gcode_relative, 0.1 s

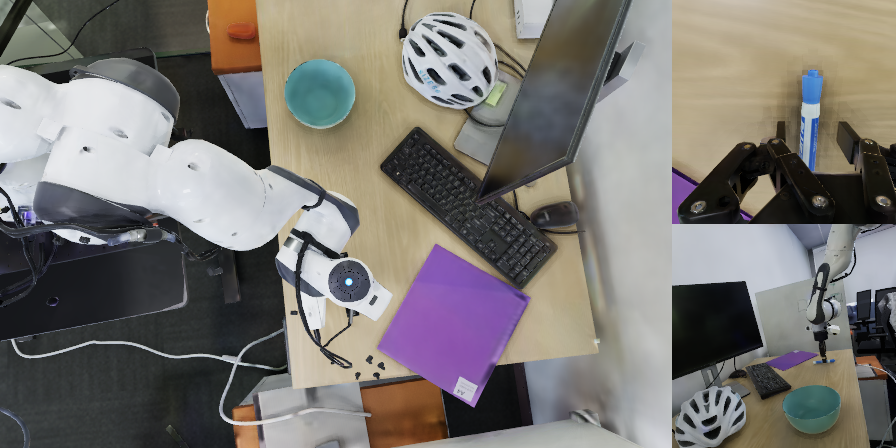R 529 -330 22, -1 0 -100, 1 100 0, 52. Camera 501 -348 1136, 3 15 -99, 98 -20 0

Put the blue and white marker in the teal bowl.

G91 G1 X0.1 Y0.0 Z-2.3 A0.0 B0.0 C0.0 S52.8
